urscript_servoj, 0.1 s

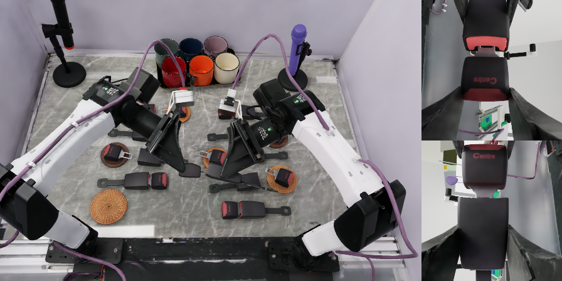R joints 29 85 83 -79 -80 -10, 125 -51 326, -45 87 -18, 38 0 -93, 50. L joints -32 86 83 -70 78 0, 131 40 329, -45 -87 -20, -38 -1 92, 50. Camera -165 12 963, 49 -4 -87, 2 -100 6
servoj([0.4978, 1.4920, 1.4414, -1.3735, -1.3961, -0.1727]) # right
rq_move(112) # right
servoj([-0.5586, 1.4936, 1.4556, -1.2235, 1.3615, 0.0036]) # left
rq_move(111) # left

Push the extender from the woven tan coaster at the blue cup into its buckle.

servoj([0.5313, 1.5001, 1.4400, -1.3629, -1.4142, -0.2020]) # right
rq_move(237) # right
servoj([-0.5708, 1.4806, 1.4269, -1.1682, 1.3890, 0.0253]) # left
rq_move(231) # left
